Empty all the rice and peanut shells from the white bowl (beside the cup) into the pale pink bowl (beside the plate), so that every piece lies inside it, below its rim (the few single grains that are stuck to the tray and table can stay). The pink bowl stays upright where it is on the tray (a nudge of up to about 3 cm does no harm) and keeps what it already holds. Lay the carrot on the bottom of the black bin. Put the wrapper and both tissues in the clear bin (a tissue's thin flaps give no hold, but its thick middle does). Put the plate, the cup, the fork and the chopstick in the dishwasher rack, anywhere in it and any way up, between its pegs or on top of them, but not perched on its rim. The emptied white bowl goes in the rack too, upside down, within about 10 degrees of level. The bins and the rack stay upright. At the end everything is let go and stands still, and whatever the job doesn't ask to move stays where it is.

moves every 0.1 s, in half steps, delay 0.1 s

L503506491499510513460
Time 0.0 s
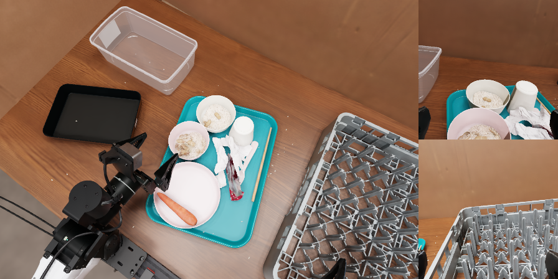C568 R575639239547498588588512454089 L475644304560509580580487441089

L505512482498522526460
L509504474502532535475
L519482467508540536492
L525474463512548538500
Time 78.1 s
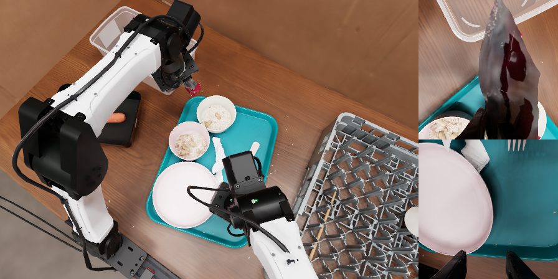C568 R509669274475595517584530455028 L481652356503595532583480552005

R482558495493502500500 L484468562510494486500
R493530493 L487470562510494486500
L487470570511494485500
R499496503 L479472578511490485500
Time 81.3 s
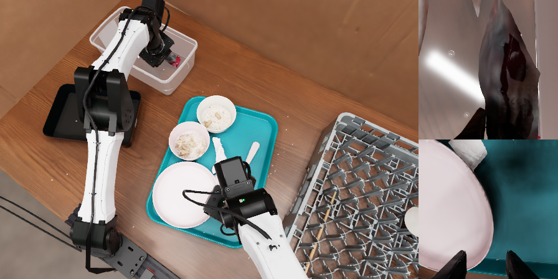C568 R506677273475596514584529453028 L462686398504594533564472572006

L511480512505500494500
L510480510505500494500
L511480512505500494500
L510480510505500494500
L511480512505500494500
L510480510505500494500
L511480512505500494500
L510480510505500494500
L511480512505500494500
L510480510505500494500
L511480512505500494500
L510480510505500494500
L511480512505500494500
L510480510505500494500
L511480512505500494500
L510480510505500494500
L511480512505500494500
L510480510505500494500
L511480512505500494500
L510480510505500494500
L511480512505500494500
L510480510505500494500
L511480512505500494500
R497516502 L510480510505500494500
R492534503 L511480512505500494500
R491548501 L510480510505500494500
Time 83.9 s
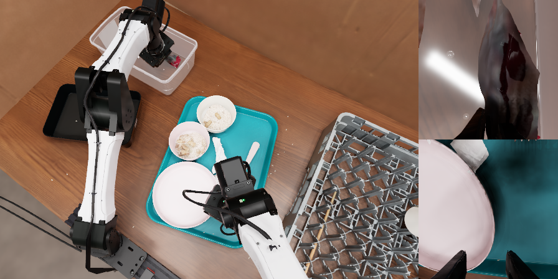C568 R506676275474595518583531454028 L462686398504594534564472572006

R495562486493500497500 L511480512505500494500
R497574475487498495500 L510480510505500494500
R500580468484498494500 L511480512505500494500
R501576470484500494500 L510480510505500494500
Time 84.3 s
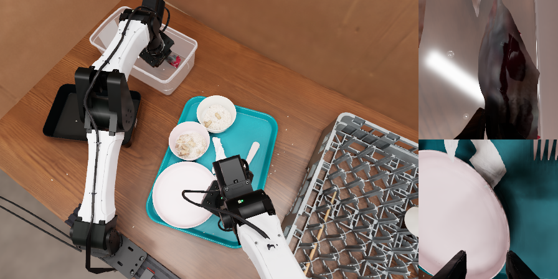C568 R504678278473594521583534455028 L462686398504594534564472572006

R501572470484500494500 L511480512505500494500
R499568471484500494500 L510480510505500494500
R500570468484498494500 L510480510505500494500
R500570468485498493500 L510480510505500494500
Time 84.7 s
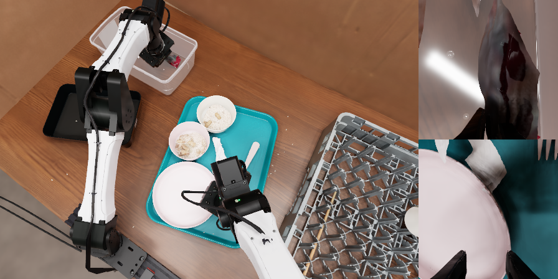C568 R504681278473594521582534455028 L462686398504594534564472572006

R503564469485498493500 L510480510505500494500
R504558468484500494500 L510480510505500494500
R507554468485500493500 L510480510505500494500
R507554468485500493500 L510482510505500494500
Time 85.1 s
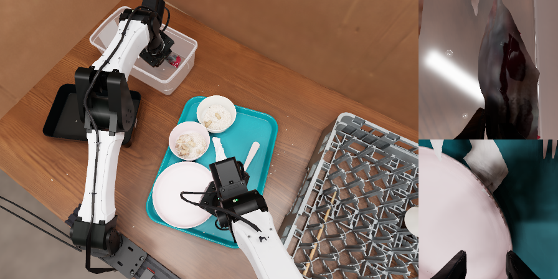C568 R503683278472594521583534455028 L463685399505594534564471571006

R507554468485500493500 L506486508
R507554468485498493500 L505488507
R507554468485498493500 L503488505
R507554468485498493500 L502488506
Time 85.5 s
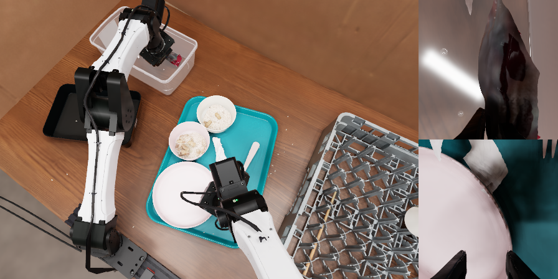C568 R503683278472594521582534455028 L463685399506594535564470571006

R507552468485498493500 L501488504
R507552468485498493500 L501488504
R505544472488498494500 L501488504
R504532481492500496500 L501490504
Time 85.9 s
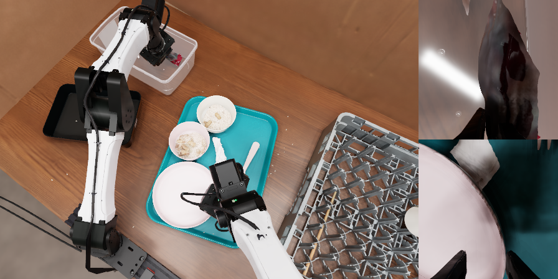C568 R503685277473595518583532454028 L464684399506593535563469571006

R504532481492500496500 L499492503
R505532479492498496500 L501492502
R504532478491498494500 L501492502
R504532478491498494500 L501492502
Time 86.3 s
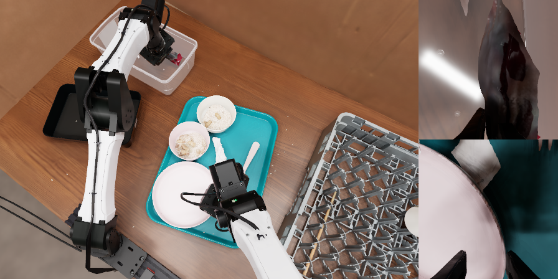C568 R503685277473594519583533454028 L464684400507593536563469571006

R505532479491500494500 L501492502
R504532478489498495500 L501492502
R504532478491498497500 L499492503
R504532478491498497500 L501492502
R504532478491500494500 L501494502
R504532478491500494500 L500494500
R505532479491498494500 L500494500
R504532478491498497500 L500494500
R504532478491498497500 L500494500
R505536475489500495500 L500494500
R506538474491500494500 L500496500
R506536477491498494500 L500494500
R504532478489498495500 L500494500
R504530478489498495500 L500494500
